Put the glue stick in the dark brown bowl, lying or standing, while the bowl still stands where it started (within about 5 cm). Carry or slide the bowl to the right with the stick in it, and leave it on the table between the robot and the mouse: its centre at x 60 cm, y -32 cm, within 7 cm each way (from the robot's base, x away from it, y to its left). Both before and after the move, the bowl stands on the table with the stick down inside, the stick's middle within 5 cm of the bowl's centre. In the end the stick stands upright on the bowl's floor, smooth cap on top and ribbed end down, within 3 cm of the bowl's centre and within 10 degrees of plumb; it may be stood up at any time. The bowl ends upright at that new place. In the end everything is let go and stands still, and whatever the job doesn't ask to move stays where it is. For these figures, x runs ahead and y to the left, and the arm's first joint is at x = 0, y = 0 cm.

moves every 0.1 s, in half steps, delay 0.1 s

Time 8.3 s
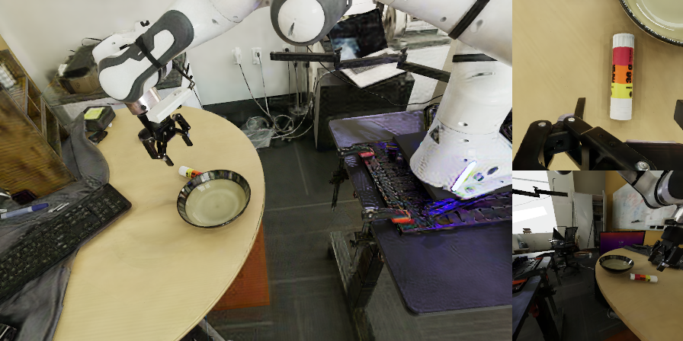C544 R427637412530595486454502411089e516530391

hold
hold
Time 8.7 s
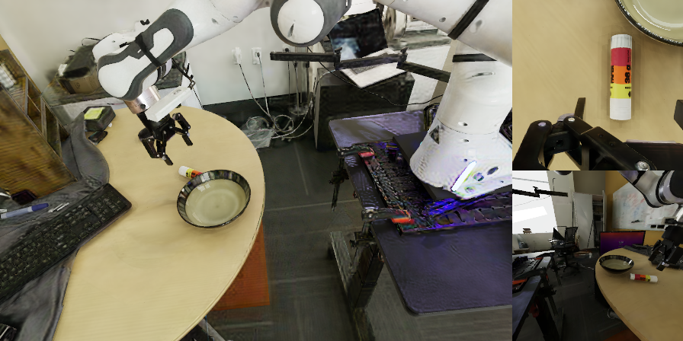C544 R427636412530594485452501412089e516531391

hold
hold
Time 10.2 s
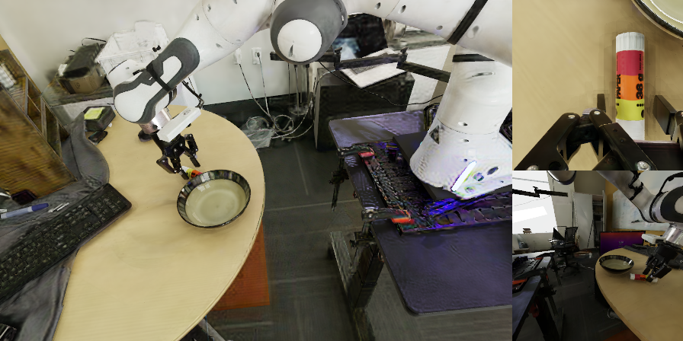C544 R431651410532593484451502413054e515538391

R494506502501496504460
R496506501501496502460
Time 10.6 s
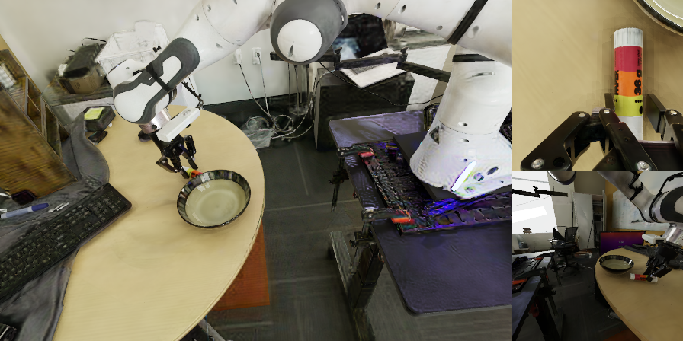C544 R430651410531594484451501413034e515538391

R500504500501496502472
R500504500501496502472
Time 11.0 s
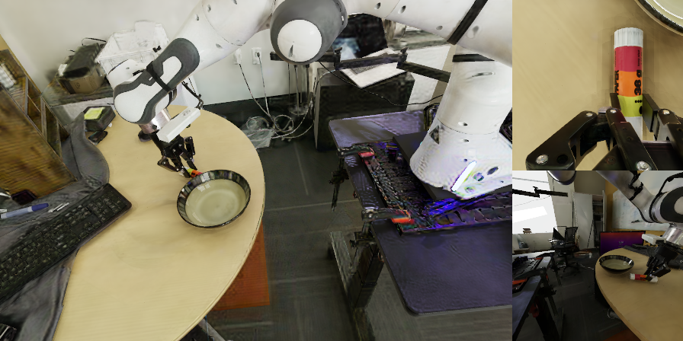C544 R430651410530594484452501412029e515539391

R492460531504504507490
R489428549508508512490
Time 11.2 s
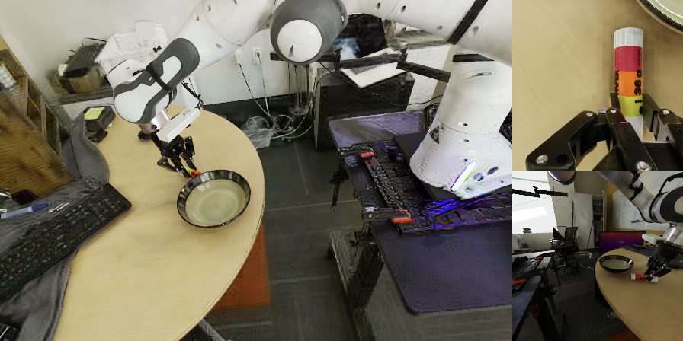C544 R430651410530594484452500412029e515538391

R494386552512514520490
R507352542515520523490
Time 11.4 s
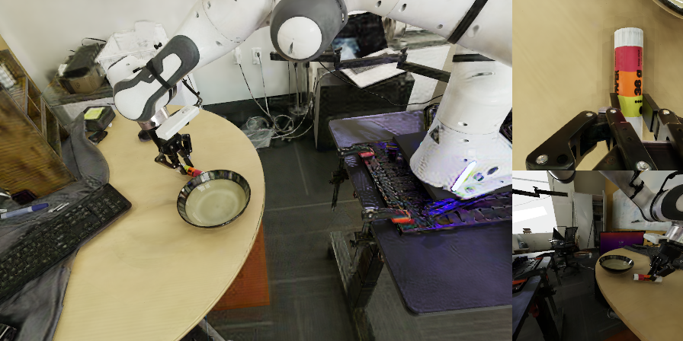C544 R426649414524596487451500413029e516536391

R528340511518526526490
R547342481522532527490
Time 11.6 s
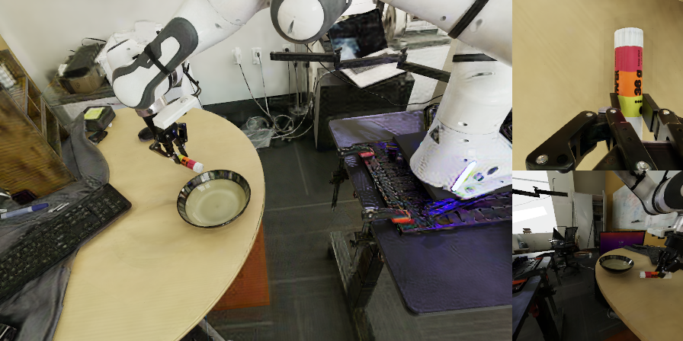C544 R422640418516598490448500415029e517527391

R572362447527538530490
R605392423529542529490
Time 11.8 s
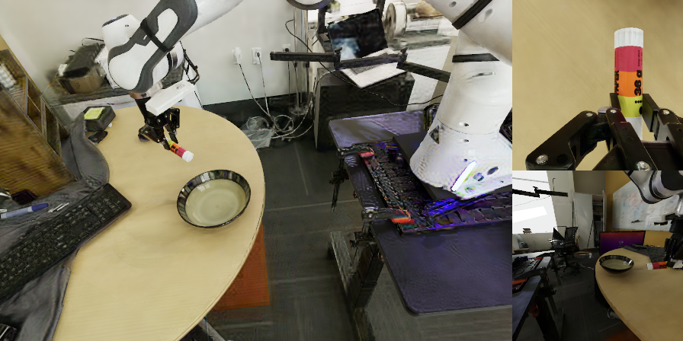C544 R417626419503600496443499418029e521513387

R641438409532546526490
R676484408534548519490
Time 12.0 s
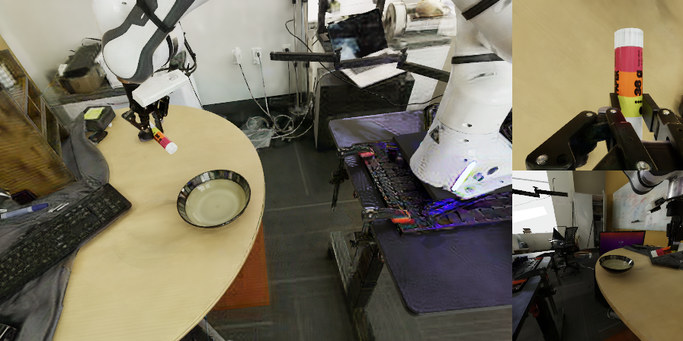C544 R412612415487599505436496423029e526501380

R693522417533546514490
R682532429533542514490
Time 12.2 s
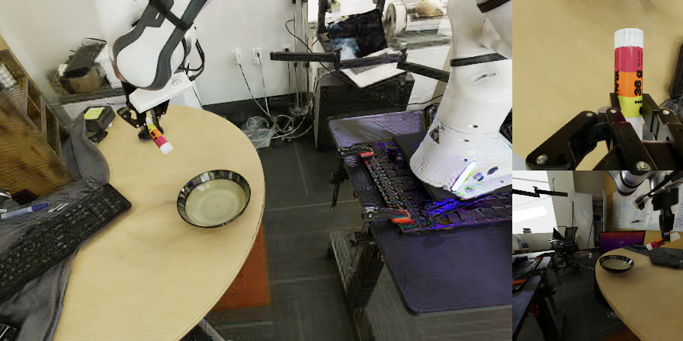C544 R418608407480597516428497430029e532492370

R639510439534538518490
R594478443534536524490
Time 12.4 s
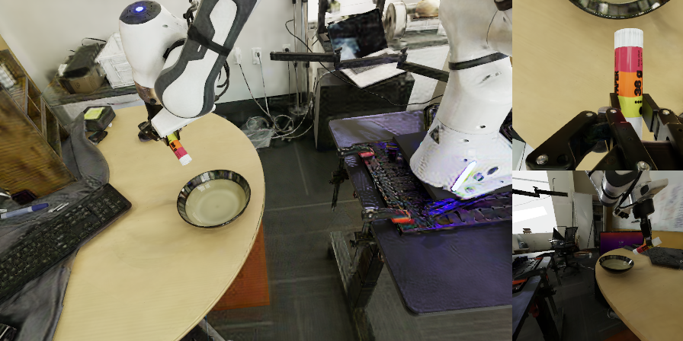C544 R428612403480595525423501436029e536488363

R568464439537536527490
R555464443541536528490
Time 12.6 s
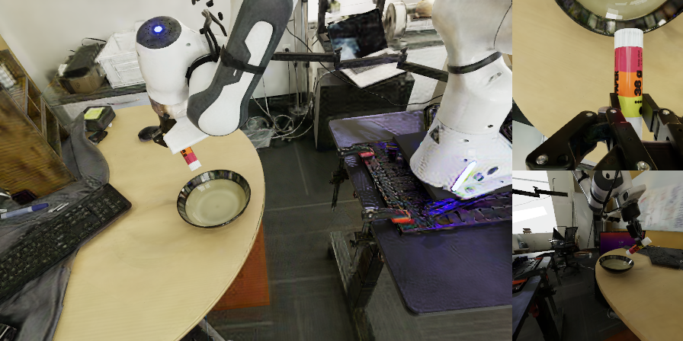C544 R437612397477590538417502444029e542486350

R547472443552538529490
R543478445560540531490
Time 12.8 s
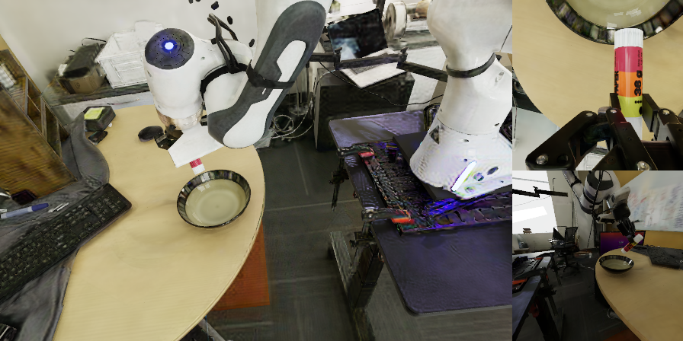C544 R442610391476585547412502452029e548488338

R539488448570544528490
R534494451576546529490
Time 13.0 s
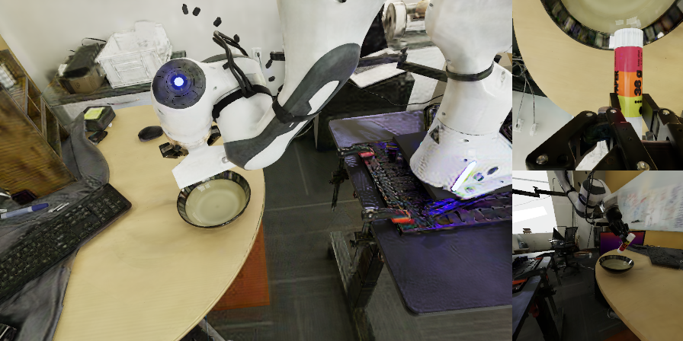C544 R447610386477577559408502461029e555494324

R525522456580544526490
R513548459580544526490
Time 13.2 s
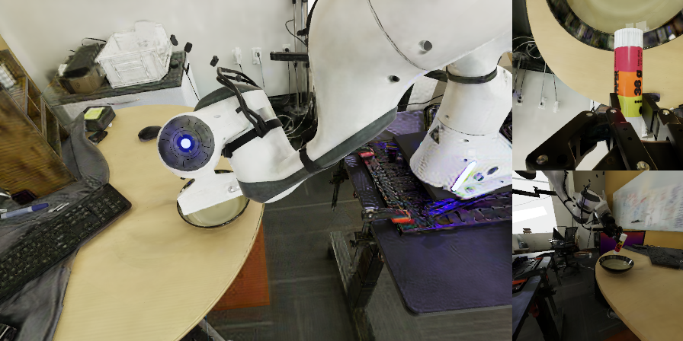C544 R452611381481565573404504471029e561504311

R499570473564534520490
R490584486548526516490
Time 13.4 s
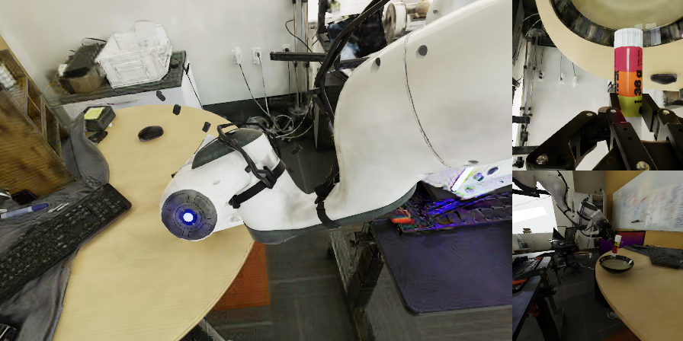C544 R455615377486550585402504481029e564518303

R484566500532516510490
R483544505519512507490
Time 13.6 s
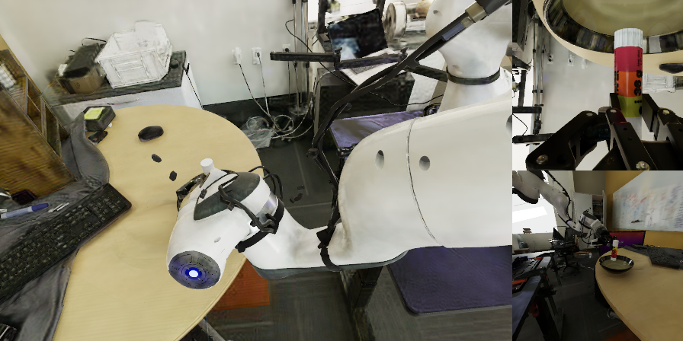C544 R456622376488539591401503486029e564531300

R484520502507510504490
R489504497501510504490
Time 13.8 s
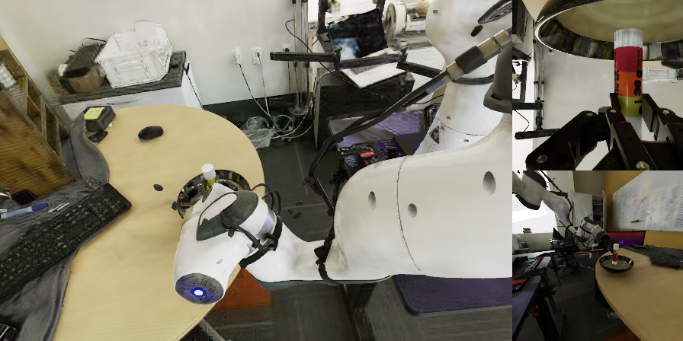C544 R455625377488534593401502487029e563538299

R494498493499510502490
R500496492499510502490
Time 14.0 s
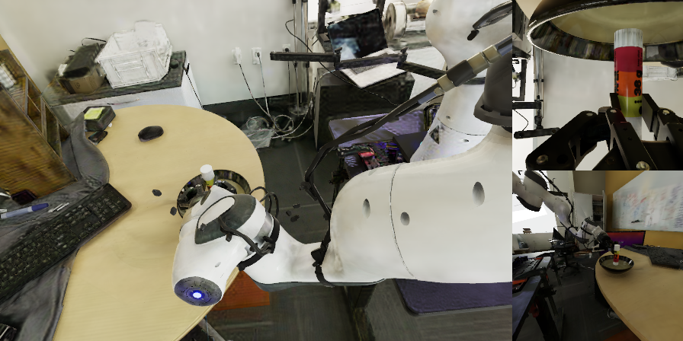C544 R454626377488533594401502487029e562540299

R502496493499510502490
R502496493499510502490
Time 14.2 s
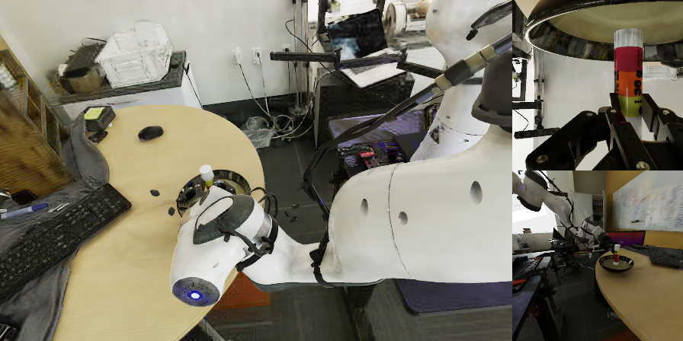C544 R453626377488533594401502487029e562540299

R500498494496508501490
R501500496496506501490
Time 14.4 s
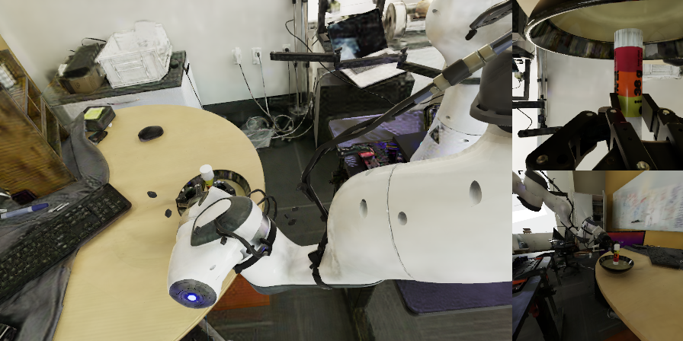C544 R453625377490532594401501489029e561540300

hold
R504502499
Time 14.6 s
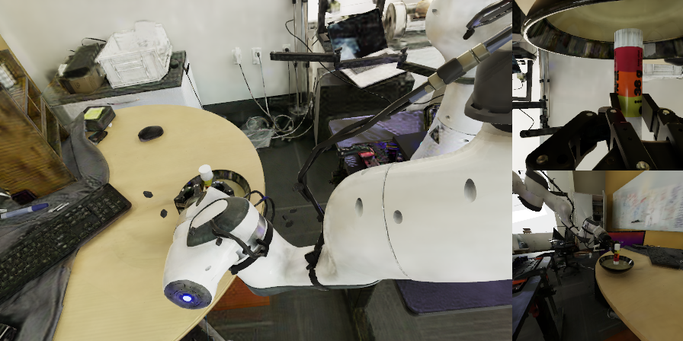C544 R453625377491532594400500491029e560540300

R505502496
R507502496
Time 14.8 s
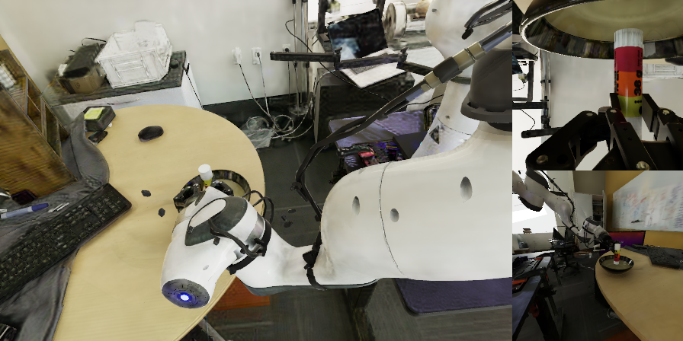C544 R453625377492533594400500491029e560540300

R505502496
R506500498
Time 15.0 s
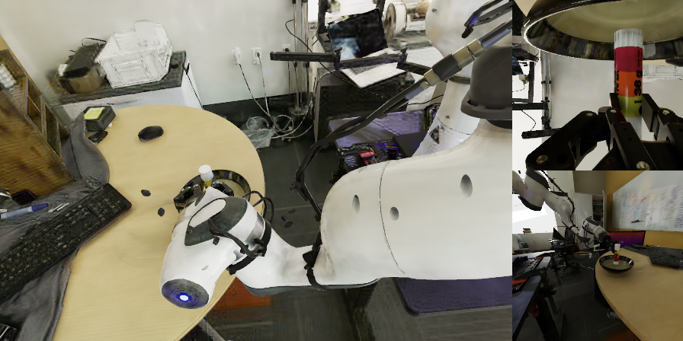C544 R453626376492533594400500491029e560539300

R504500501
R503500503
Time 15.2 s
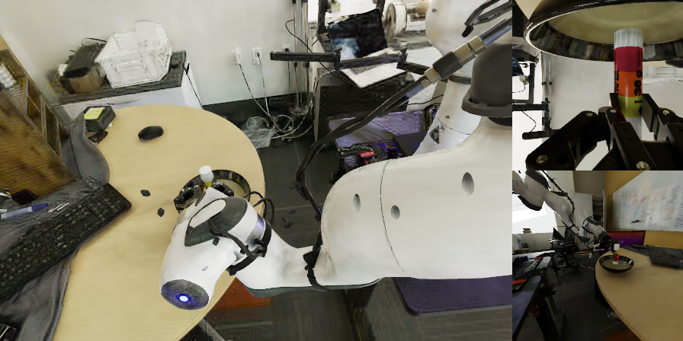C544 R453626376492534594400500492029e560539300

R504500505
R501498504
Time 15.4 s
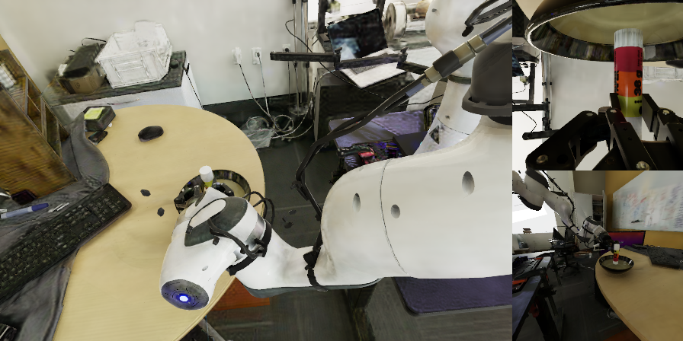C544 R453626376492534594400500492029e560539300

R501498504
hold
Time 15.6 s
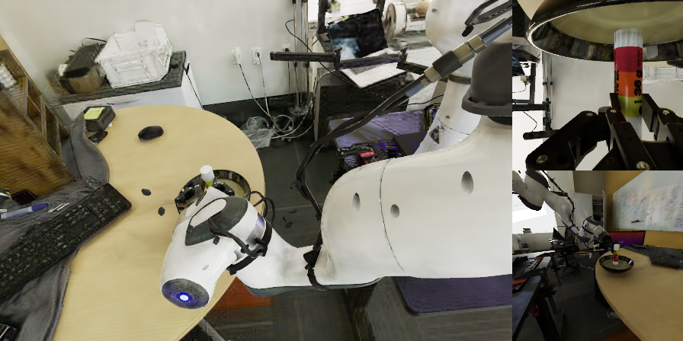C544 R454626376493534594400501492029e560539300

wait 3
R493510498
R489522499498498501490
R487536499
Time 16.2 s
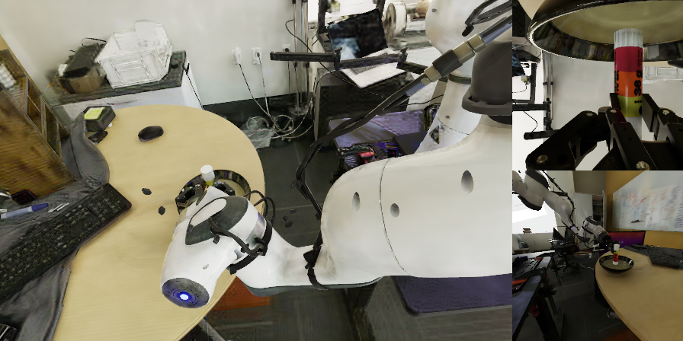C544 R454626376493534594400501492029e560539300

R484548500
R482546501
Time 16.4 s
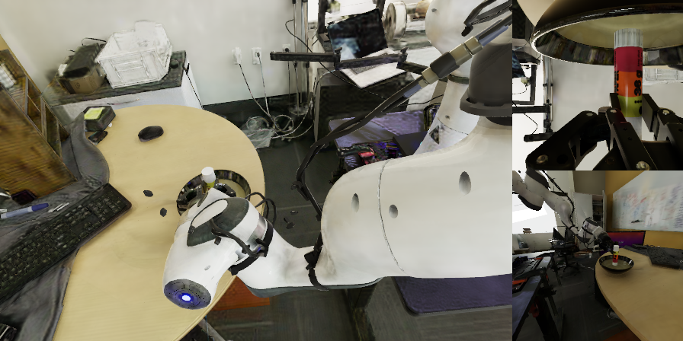C544 R455628376493535593400501492029e560539301

R480540502e474522511
R480530503e478520510
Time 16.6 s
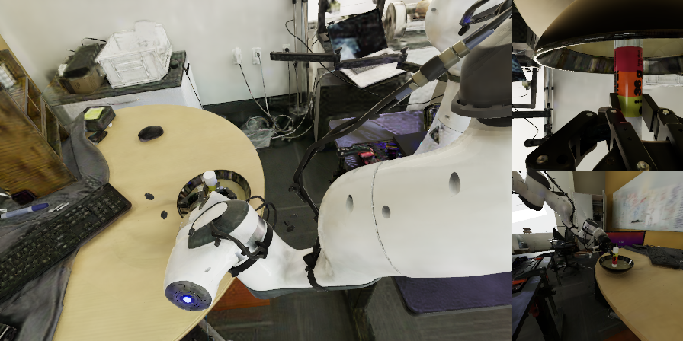C544 R455631376494536593400501493029e558539301

R480522503
R481514505
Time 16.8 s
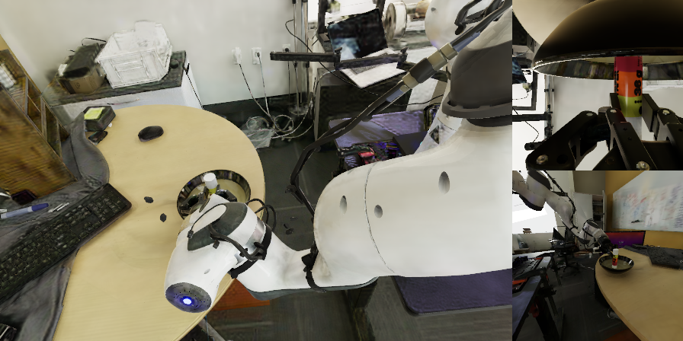C544 R455632376494537593400501493029e557540302

R483510505
R483508505504496501534
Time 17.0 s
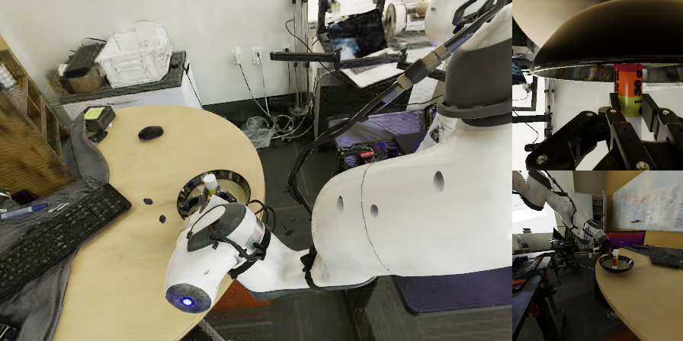C544 R454633376494537593400500493029e557540302

R485510504504496501534
R485510504504496501533
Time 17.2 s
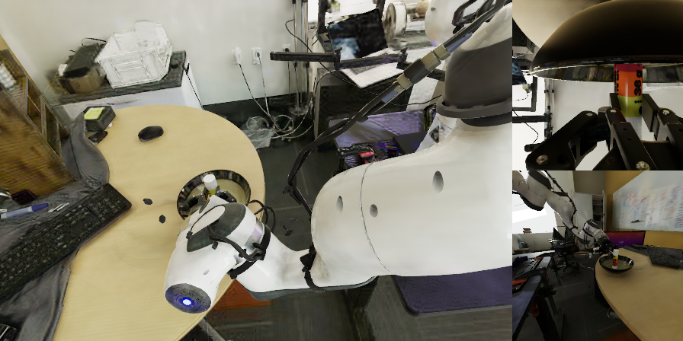C544 R454633375493537593400500493034e557540302

R487510506504496501524e489510505
R488506501504496499515e491506505
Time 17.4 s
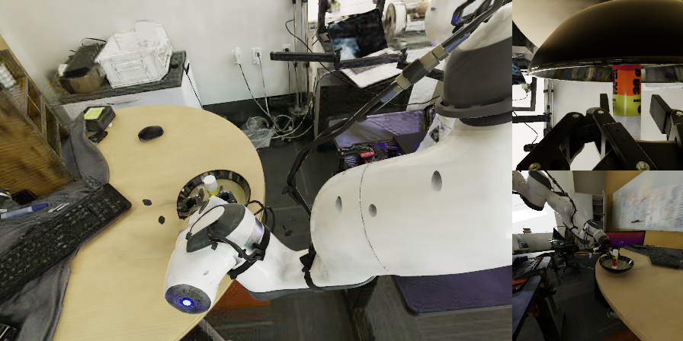C544 R454633375493536593400500493053e556540302

R489504497502496499505
R490494478496496499500
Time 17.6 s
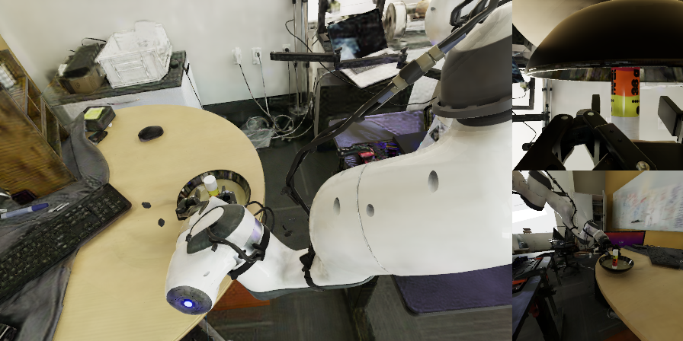C544 R453633376493536593400500492063e556540302

R491484461491496498500
R486472433476488488500
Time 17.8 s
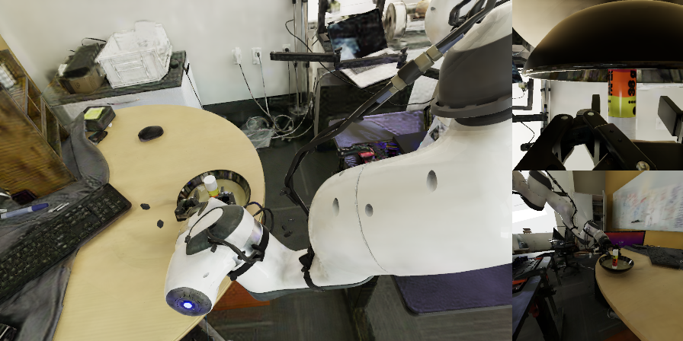C544 R452634374492536593400500491063e556539303

R482462412461482480500
R479464410449474466500
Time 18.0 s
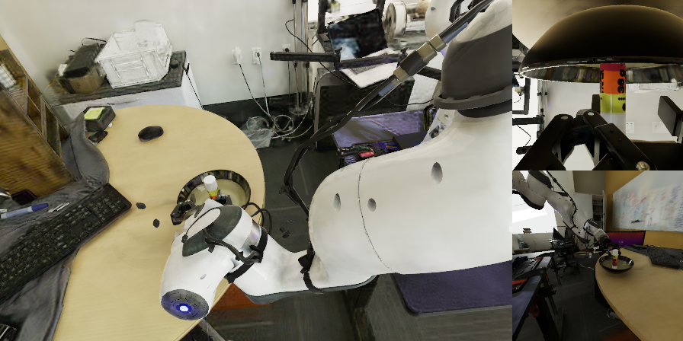C544 R450633370489540591401500488063e556537303

R484468421443472458500
R488484441442470448500
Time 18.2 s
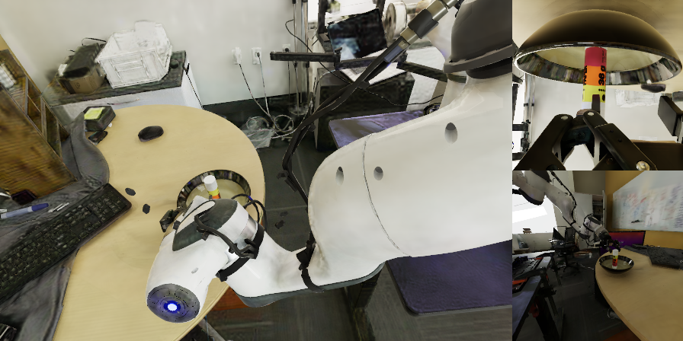C544 R446630363485550585402505481063e556529304

R488498456445470443500
R486510464449468437500
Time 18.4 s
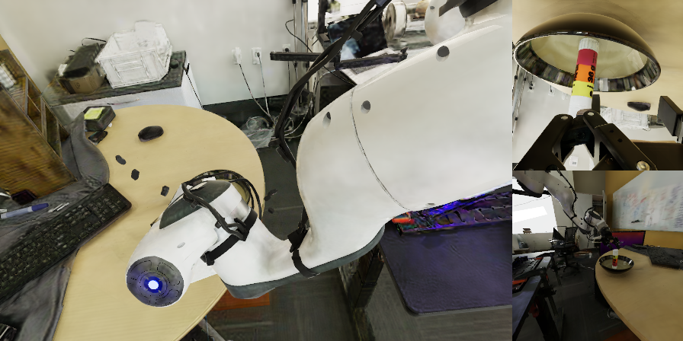C544 R445628359485559580404510475063e554522307

R485516469455464436500
R481524470463462434494
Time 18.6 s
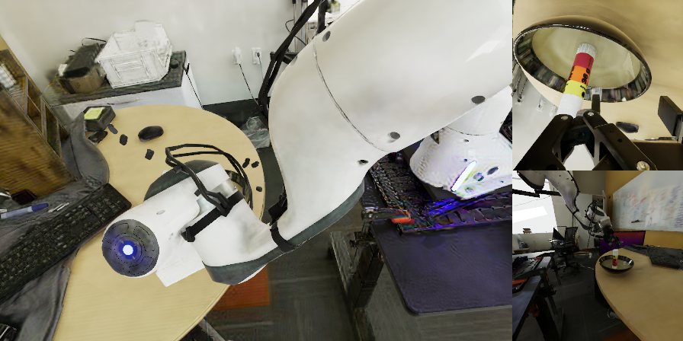C544 R442628357490572569410522463063e548513315

R480530474469460432494
R486538481477462434493
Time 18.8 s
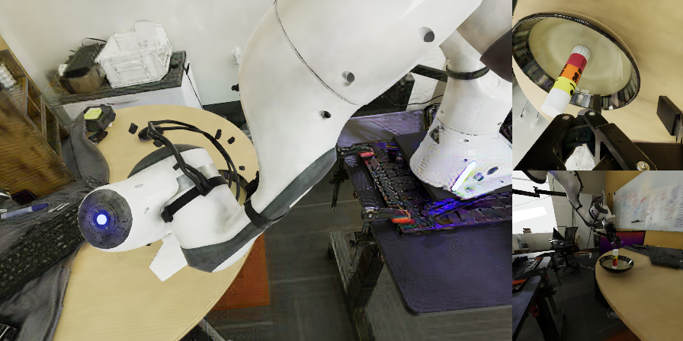C544 R439628355495579561418531453059e542509322

R490544486483464438500
R499546490488472449500
